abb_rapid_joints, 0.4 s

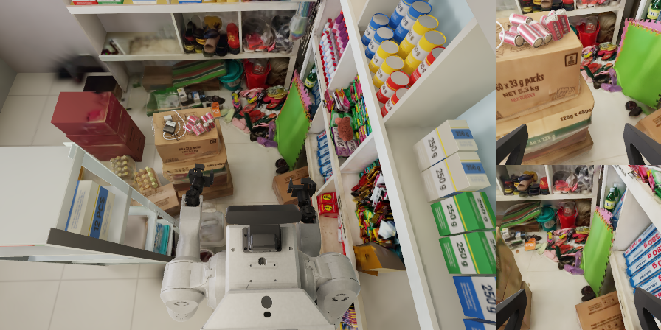R joints 30 -3 -3 126 -4 -27 0, 452 -248 144, 94 -2 -35, -2 -100 0, 89. L joints -18 11 2 -117 5 36 10, 527 244 117, 87 -15 -47, -19 -98 -3, 80. Camera 16 44 1358, 39 -2 -92, -3 -100 1
T_ROB_R: MoveAbsJ [29.9,-2.7,-2.8,126.5,-3.7,-27.1,-0.1], vmax, fine, tool0;
T_ROB_R: g_MoveTo 88.9;
T_ROB_L: MoveAbsJ [-17.6,11.4,2.2,-116.7,5.3,36.4,9.7], vmax, fine, tool0;
T_ROB_L: g_MoveTo 79.8;

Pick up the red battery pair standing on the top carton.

T_ROB_L: MoveAbsJ [-8.3,16.8,0.2,-109.7,5.8,40.6,15.3], vmax, fine, tool0;
